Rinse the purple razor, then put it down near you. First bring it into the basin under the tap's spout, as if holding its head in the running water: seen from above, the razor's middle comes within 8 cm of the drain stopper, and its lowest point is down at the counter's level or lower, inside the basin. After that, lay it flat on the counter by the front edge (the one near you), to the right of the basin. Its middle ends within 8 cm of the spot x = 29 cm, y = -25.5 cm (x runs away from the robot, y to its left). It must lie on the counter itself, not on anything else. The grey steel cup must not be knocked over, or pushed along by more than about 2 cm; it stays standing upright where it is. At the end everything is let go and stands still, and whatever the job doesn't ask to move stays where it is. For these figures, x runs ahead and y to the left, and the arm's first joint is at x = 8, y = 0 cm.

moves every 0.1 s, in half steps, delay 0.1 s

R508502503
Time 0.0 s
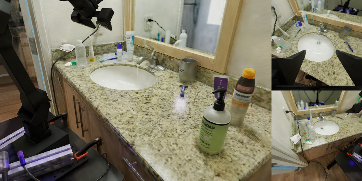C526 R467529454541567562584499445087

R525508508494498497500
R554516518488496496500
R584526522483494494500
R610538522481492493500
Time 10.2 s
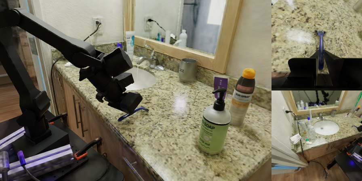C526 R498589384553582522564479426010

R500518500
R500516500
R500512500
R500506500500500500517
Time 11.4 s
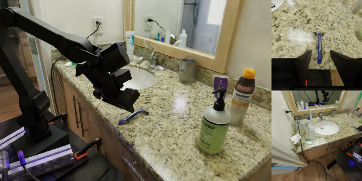C526 R495581383553582522563479425063

R483446494
R490472497
R496490497
hold
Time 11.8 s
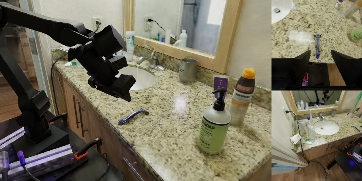C526 R493574382553582522563479425059

hold
hold
hold
hold
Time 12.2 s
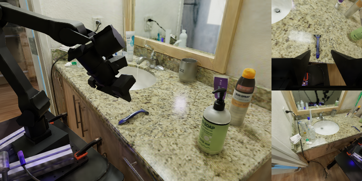C526 R493574382553582522563479425059

hold
hold
hold
hold
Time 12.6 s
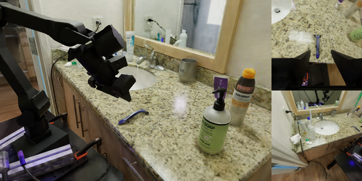C526 R493574382553582522563479425059

hold
hold
hold
hold
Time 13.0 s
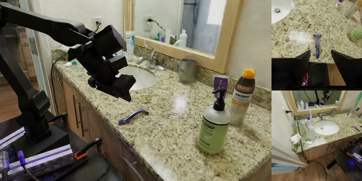C526 R493574382553582522563479425059

done
